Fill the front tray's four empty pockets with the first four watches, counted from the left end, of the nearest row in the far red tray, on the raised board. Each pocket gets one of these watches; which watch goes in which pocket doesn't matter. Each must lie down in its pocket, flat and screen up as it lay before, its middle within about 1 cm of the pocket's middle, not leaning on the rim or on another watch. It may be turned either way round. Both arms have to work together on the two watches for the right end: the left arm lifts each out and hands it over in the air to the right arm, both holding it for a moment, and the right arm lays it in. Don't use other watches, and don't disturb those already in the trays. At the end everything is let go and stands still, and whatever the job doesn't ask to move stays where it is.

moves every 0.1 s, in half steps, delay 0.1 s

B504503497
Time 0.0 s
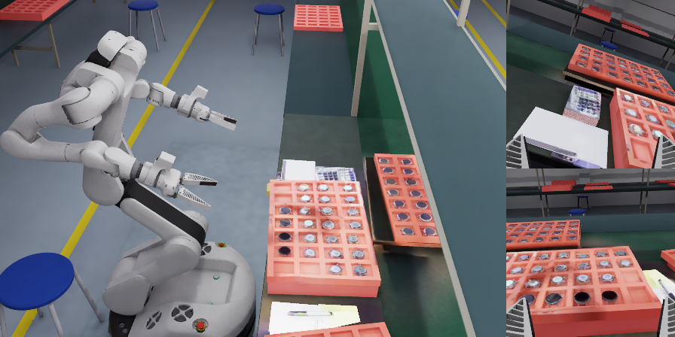C535 R465759587594533490489502401119e305722625 L480764713593536489501468405119e316722717 E500539

B508506493
B512509491
B515511490
B517513489
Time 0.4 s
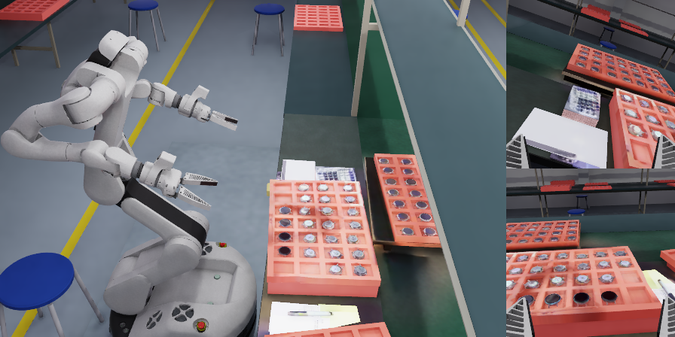C535 R466759587594533489488502401119e306722626 L482764713593536488500468405119e318722718 E500539

B517514488
B517514488
B517514488
B518514488
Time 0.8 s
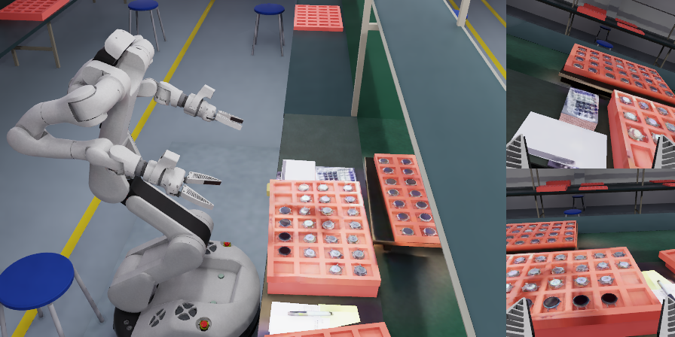C535 R468759588594533487486502401119e310722631 L487764714592536486498468405119e324722723 E500539

B518514488
B518514488
B518514488
B518514488
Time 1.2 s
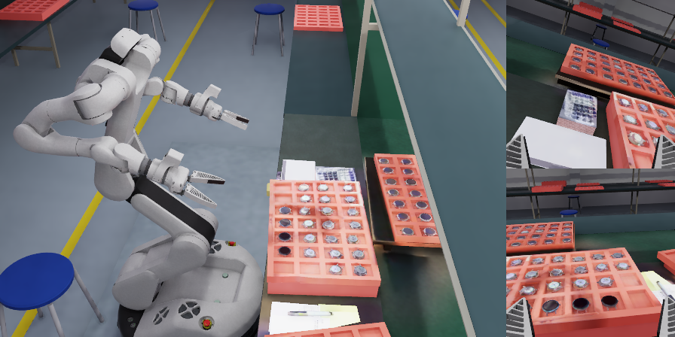C535 R471759589593533485483502401119e314722636 L493764714592536484496468405119e330722727 E500539

B517514489
B517514489
B517514488
B517514488
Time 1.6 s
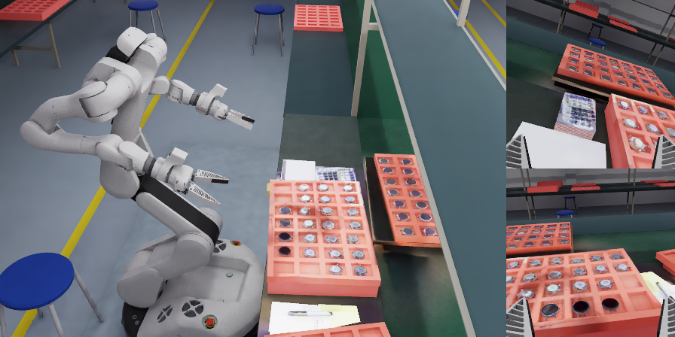C535 R474759590593533483481502402119e318722641 L499764714592536482494468405119e336722731 E500539

B518514488
B518514488
B518514488
B518514488
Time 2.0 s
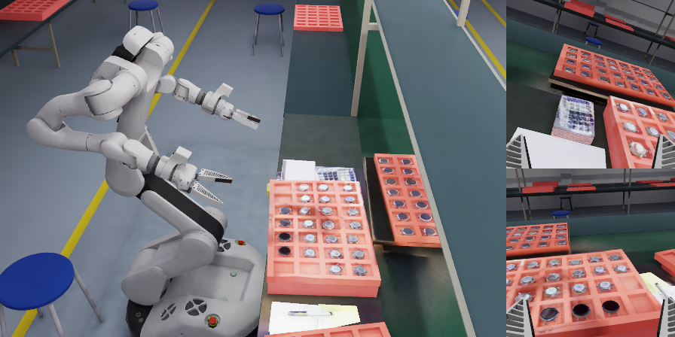C535 R476759591592533481479502402119e321722645 L504764715591536480492468405119e341722735 E500539

B517514489
B517514489
B517514488
B517514488
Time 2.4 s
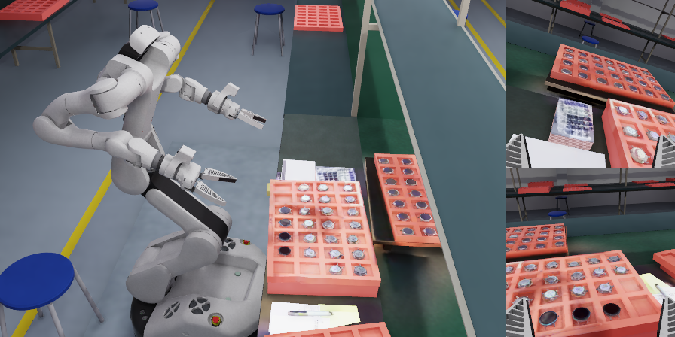C535 R480759592592533478477502403119e326722650 L511764715591536478489468406119e349722739 E500539

B517514488
B518515488
B518515488
B518515488
